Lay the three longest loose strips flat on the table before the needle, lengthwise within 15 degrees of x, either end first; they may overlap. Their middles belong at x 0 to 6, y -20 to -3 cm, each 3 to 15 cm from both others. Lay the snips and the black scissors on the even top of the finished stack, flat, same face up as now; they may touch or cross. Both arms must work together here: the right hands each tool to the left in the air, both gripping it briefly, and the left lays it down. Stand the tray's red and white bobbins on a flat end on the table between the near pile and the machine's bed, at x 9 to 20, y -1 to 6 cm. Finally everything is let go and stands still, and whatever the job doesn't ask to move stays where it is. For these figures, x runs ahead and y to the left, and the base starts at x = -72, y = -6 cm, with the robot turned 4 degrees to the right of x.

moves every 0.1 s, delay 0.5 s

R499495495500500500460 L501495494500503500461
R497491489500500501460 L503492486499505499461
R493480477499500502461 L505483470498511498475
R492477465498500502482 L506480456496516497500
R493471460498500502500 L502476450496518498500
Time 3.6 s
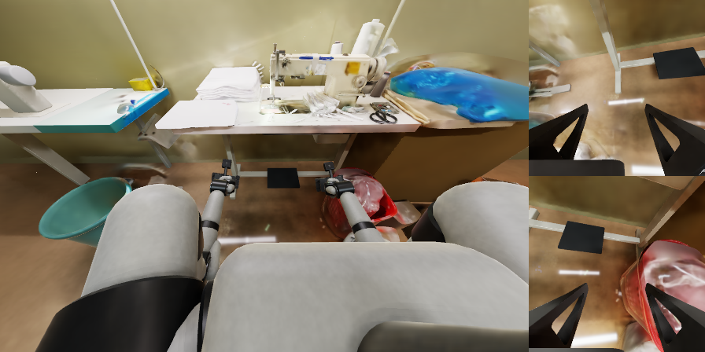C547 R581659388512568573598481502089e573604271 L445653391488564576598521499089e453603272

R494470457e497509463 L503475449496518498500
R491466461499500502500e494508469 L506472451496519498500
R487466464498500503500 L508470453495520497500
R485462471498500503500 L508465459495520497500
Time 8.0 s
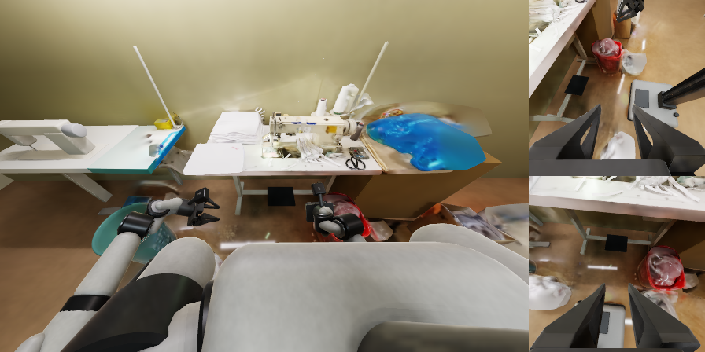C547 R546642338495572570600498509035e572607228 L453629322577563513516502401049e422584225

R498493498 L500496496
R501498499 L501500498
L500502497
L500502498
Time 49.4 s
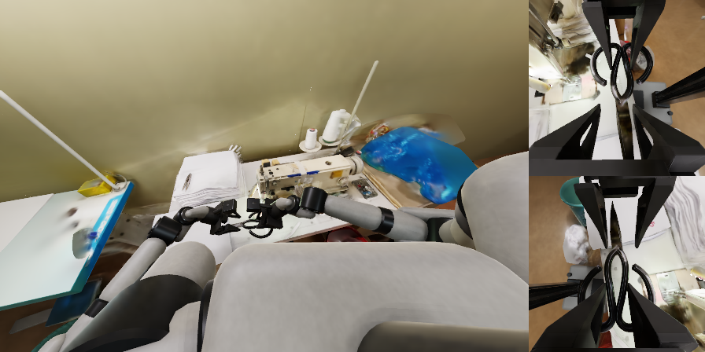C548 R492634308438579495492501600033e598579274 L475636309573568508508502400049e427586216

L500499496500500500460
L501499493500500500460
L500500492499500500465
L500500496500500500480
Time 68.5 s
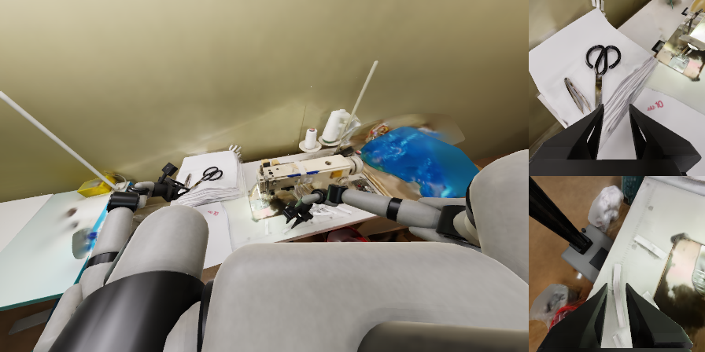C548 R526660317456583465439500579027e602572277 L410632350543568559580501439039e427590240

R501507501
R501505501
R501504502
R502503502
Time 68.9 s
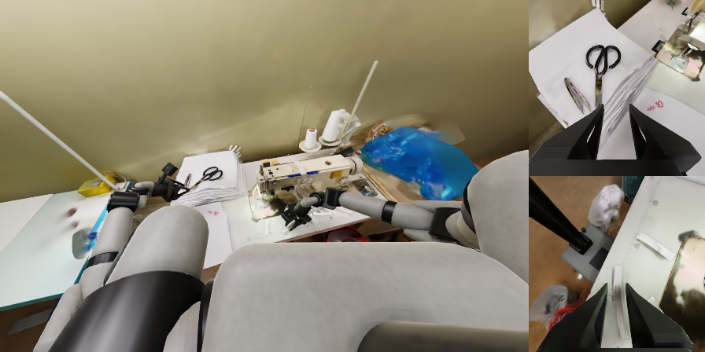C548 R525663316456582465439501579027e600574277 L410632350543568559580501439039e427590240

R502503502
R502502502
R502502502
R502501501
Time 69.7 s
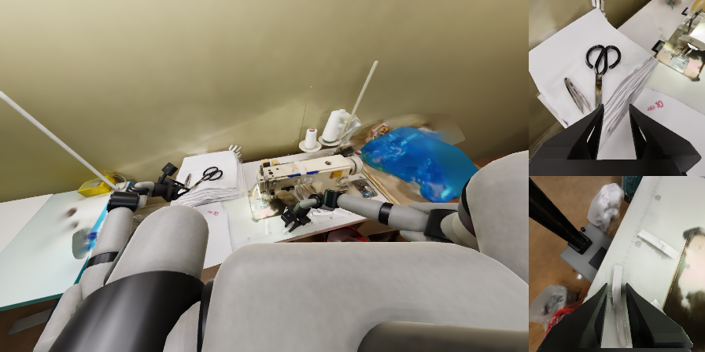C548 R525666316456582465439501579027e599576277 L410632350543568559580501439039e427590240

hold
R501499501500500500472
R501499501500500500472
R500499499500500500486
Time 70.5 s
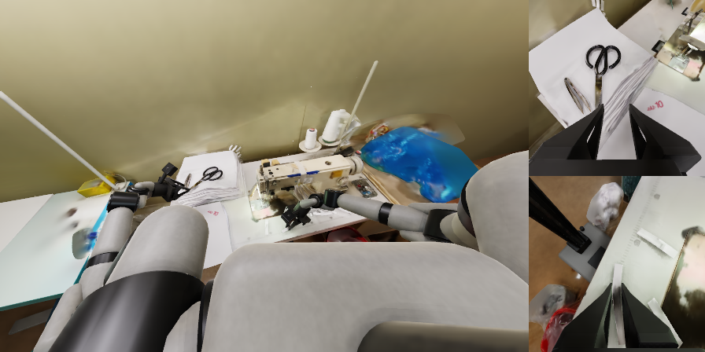C548 R525666316456583465439500579012e599576277 L410632350543568559580501439039e427590240

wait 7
R500494501
R501489501
R502483502499503500490
R503477504499505499490
R502483505499511499490
R500491504498516500490
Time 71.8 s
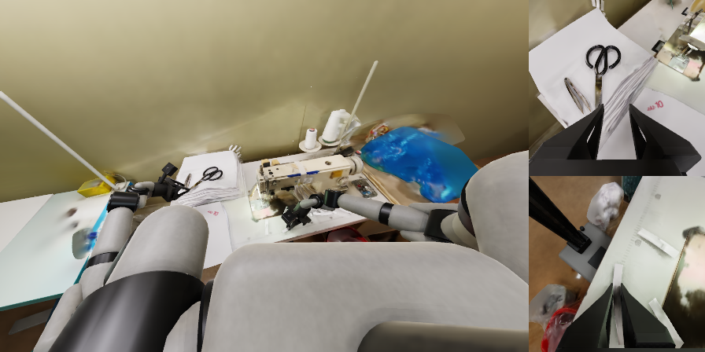C548 R525666316456583465438500579010e599576277 L410632350543568559580501439039e427590240

R499498503497519500490
R498501500497519500490
R496501500497519501490
R497500500497520501490
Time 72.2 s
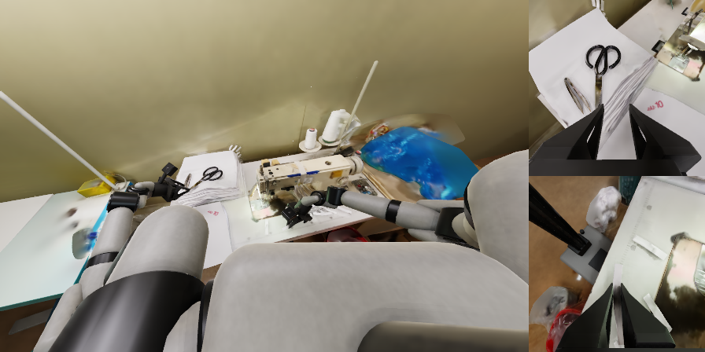C548 R524659317454582468443500582010e602573276 L410632350543568559580501439039e427590240

R498501501497520501490
R497500502497520501490
R498500504497520500490
R497499504497520500490
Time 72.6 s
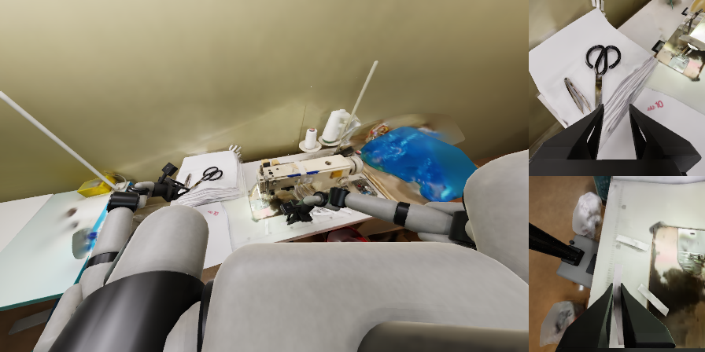C548 R523657319446582479466502594010e605571273 L410632350543568559580501439039e427590240

R497499504497520501490
R497499503497520501490
R498500503497520500490
R497500503498520501490
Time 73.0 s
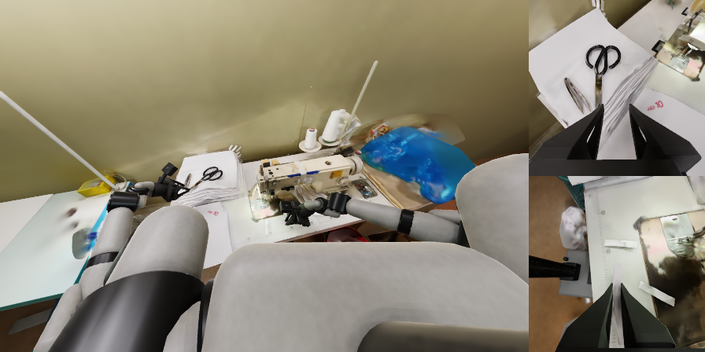C548 R521657319441580494497506600010e607573269 L410632350543568559580501439039e427590240

R497500503498520501490
R495500502497520501490
R494499502497520501490
R494499502497520502490
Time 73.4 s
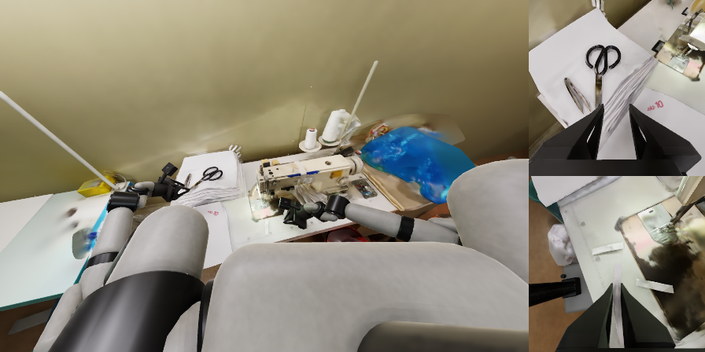C548 R520657321440580507523508597010e607577266 L410632350543568559580501439039e427590240

R494500502497520502490
R494500501497520501490
R493499501497520502490e474531473
R493499502497520502490e467534468
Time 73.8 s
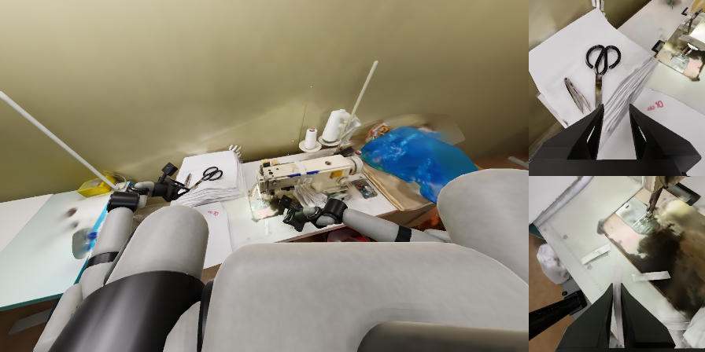C548 R520657323445580522550510586010e605583261 L410632350543568559580501439039e427590240

R493501500496520502490
R493500500497520502490
R495502502498517502490e457523470
R495505501498515502490
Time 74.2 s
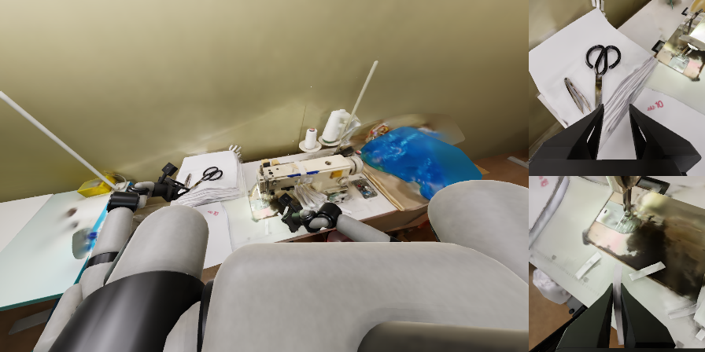C548 R519657324453581535572513568010e599592254 L410632350543568559580501439039e427590240

R496510498497509502490
R498510499498503502490
R503510502e486504491
R503509503500501499490e482504489
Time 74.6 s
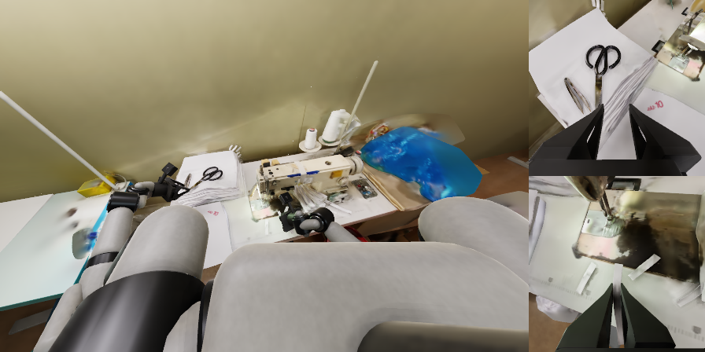C548 R517657325463581545588515545010e586603243 L410632350543568559580501439039e427590240

R499508499
R497507499
R500508499e488502492
R500507500e485502490
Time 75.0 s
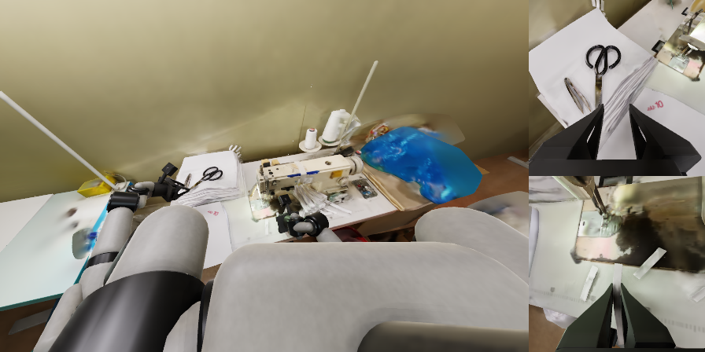C548 R516660325466582547592518536010e575608236 L410632350543568559580501439039e427590240

R499504499
hold
R502500501
hold
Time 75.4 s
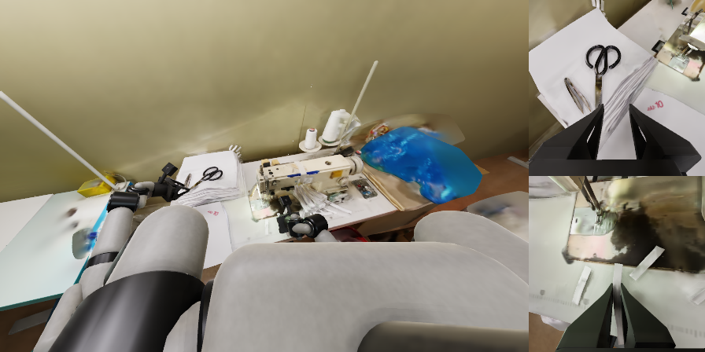C548 R516663325467582547592517535010e571609234 L410632350543568559580501439039e427590240

hold
hold
hold
hold
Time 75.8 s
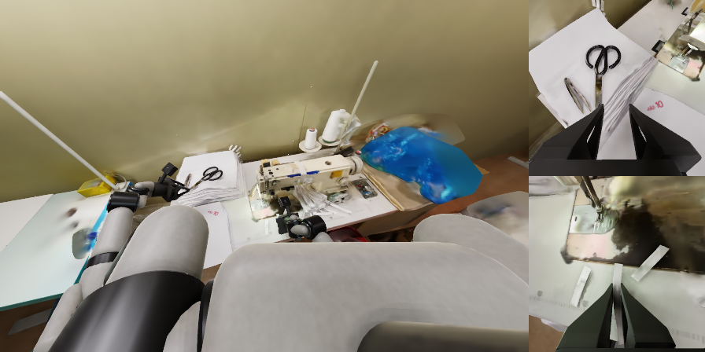C548 R516664325466582547592518535010e568610232 L410632350543568559580501439039e427590240

R500500500500501500519
R500500500500501500519
R500500499500500500515
hold
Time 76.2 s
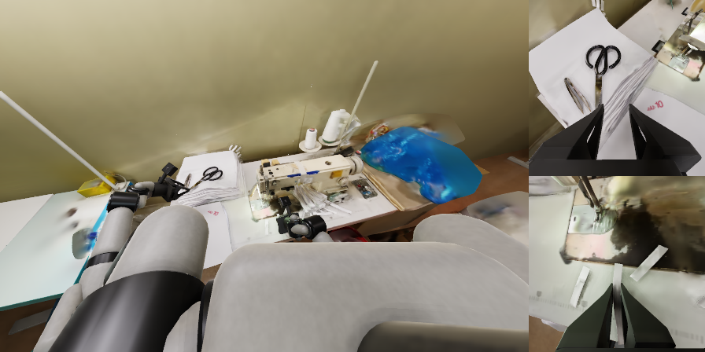C548 R516665325467582547592518535010e568610232 L410632350543568559580501439039e427590240

hold
hold
hold
R500495500
R501492499
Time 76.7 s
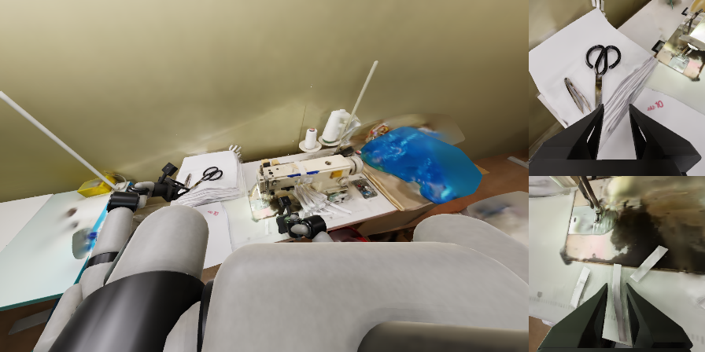C548 R516664325467582547592518535027e567610232 L410632350543568559580501439039e427590240

R505484497500499500500
R511480495500498500500e501499491
R523482497501495499500e513497492
R530488497501493499500
R530494497501493498500
R528494497500492498500
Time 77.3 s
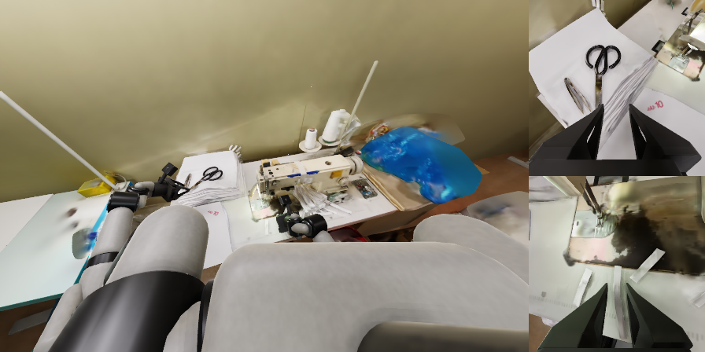C548 R516662326466581547592518535027e568610231 L410632350543568559580501439039e427590240

R529493497501491499500
R536492499502492498500
R519496498501494500500
R517496500501494500500e530484505
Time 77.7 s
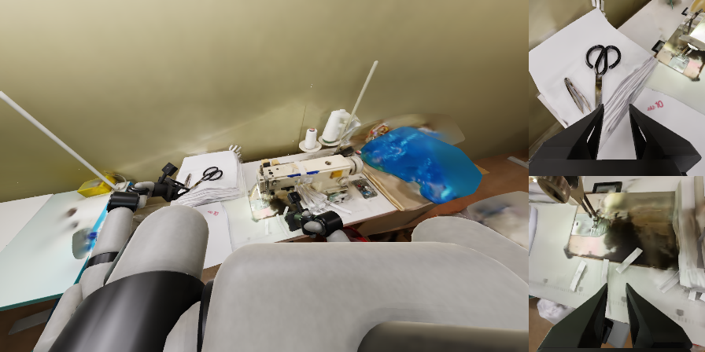C548 R526656325465581547590516541027e574608229 L410632350543568559580501439039e427590240

R523496501500492501500e536479506
R540497505502491497500
R534497507502490499500
R531501506501490499500
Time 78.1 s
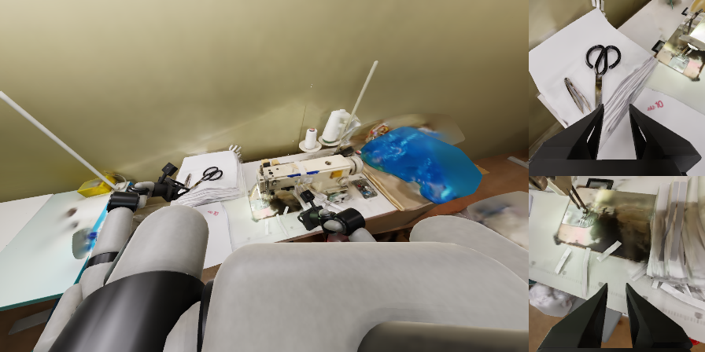C548 R540653325463582545586512550027e588603229 L410632350543568559580501439039e427590240

R533503507501491499500
R520501504500495500500
R520502504500495500500e517482507
R524501506501492501500e520478509
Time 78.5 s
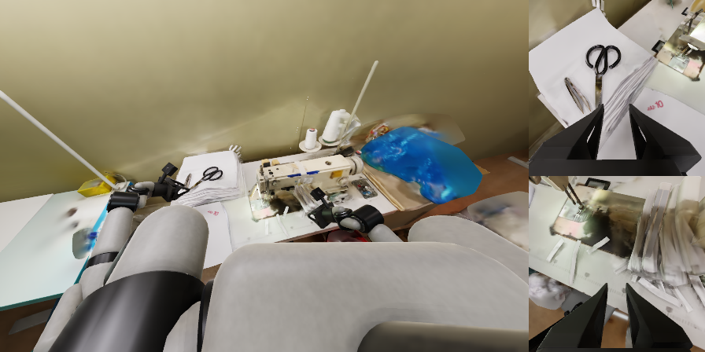C548 R551650327459580543580510559027e600596230 L410632350543568559580501439039e427590240

R540503510501492497500
R521500507501495499500
R519500507501494500500
R527501510502492500500
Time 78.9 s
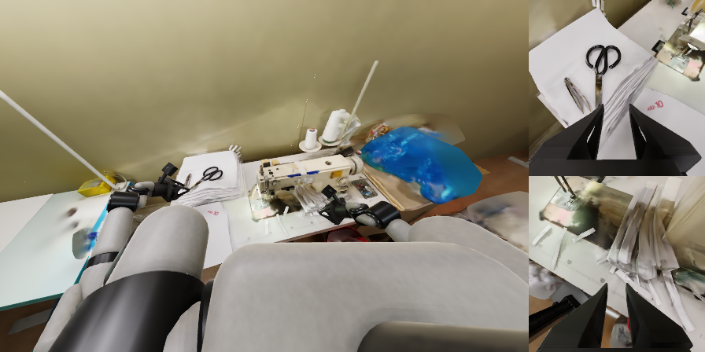C548 R562651330455580540574507567027e608589232 L410632350543568559580501439039e427590240

R539503513502492498500
R523500509501495499500
R518500508501496500500
R518501508502494500500
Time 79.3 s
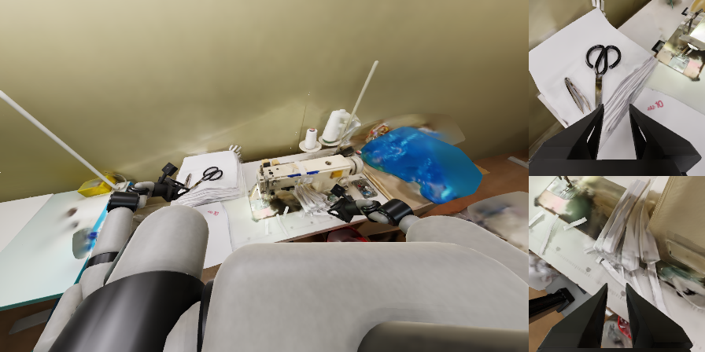C548 R572652333452580537567506574027e614582235 L410632350543568559580501439039e427590240

R523504508501495499500
R514502506500496500500
R511502505501497500500
R509501505501497500500
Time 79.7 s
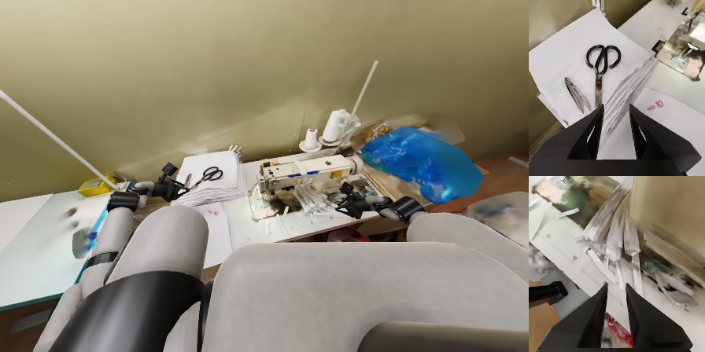C548 R582652336450579534560504580027e616579238 L410632350543568559580501439039e427590240

R506502503
R505501503500498500500
R505501503
R506501502500498500500
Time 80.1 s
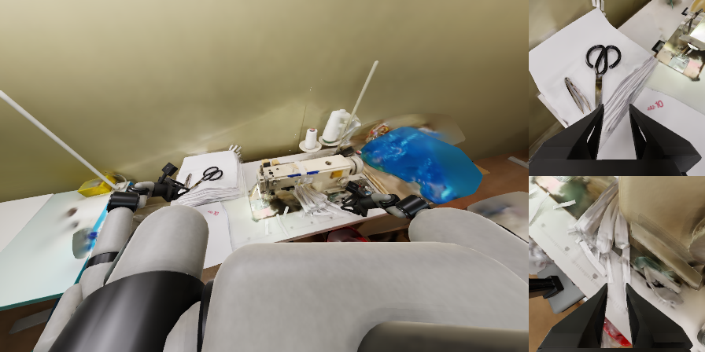C548 R590653339448579533555502583027e617578241 L410632350543568559580501439039e427590240

R505501502501497501500
R503501502
hold
R498501499
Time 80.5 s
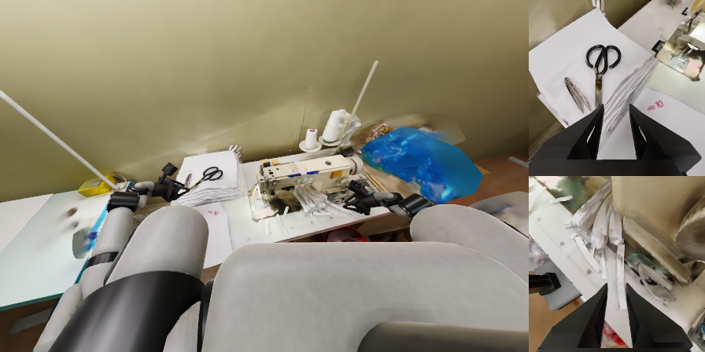C548 R593654341448579532553501585027e617578243 L410632350543568559580501439039e427590240

hold
hold
hold
hold
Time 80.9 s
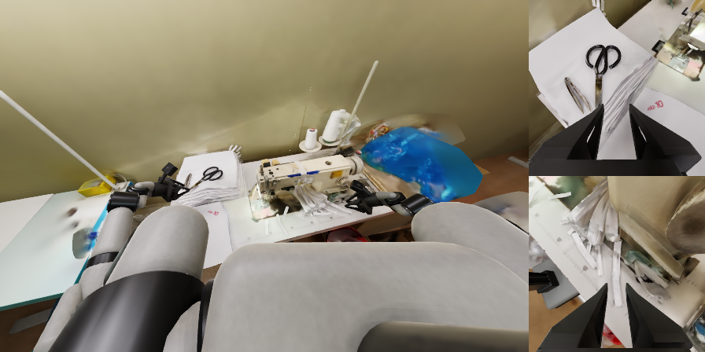C548 R595654342447579531551500586027e616578244 L410632350543568559580501439039e427590240

hold
hold
R499506500
R498512501500499500500
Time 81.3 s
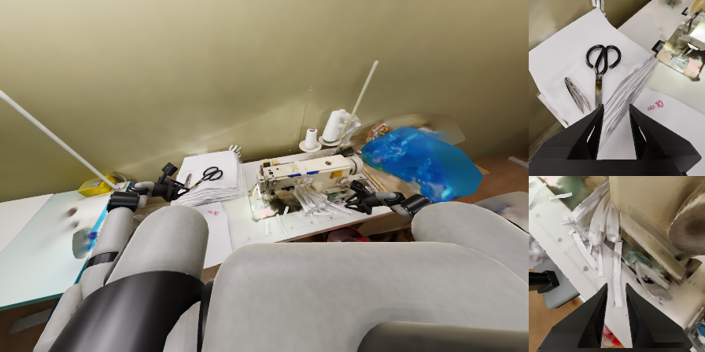C548 R595654342447579531551500586027e616578244 L410632350543568559580501439039e427590240

R496516501500498500500
R496514503
R497510504
R498508503500499500500
R499506502
R499504502
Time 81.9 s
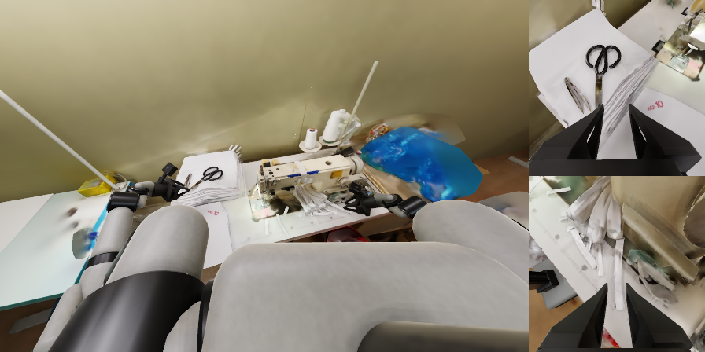C548 R594658341446579530550501587027e615580245 L410632350543568559580501439039e427590240

R499504502
R498506501
R499505501
R499503501
